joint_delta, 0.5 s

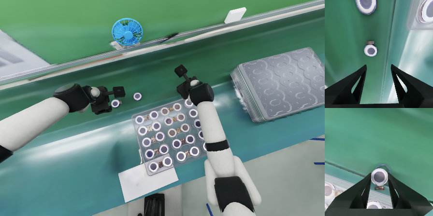R joints -27 10 -13 -74 -20 55 -49, 612 -158 10, 36 29 -89, 61 -79 -1, 41. L joints -68 27 -81 -65 21 42 -51, 509 203 47, 0 1 -100, -94 -33 0, 61. Camera 348 -59 589, 26 0 -97, 0 -100 0

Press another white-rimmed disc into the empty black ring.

R495496507509499495499494 L500500500500500500500501
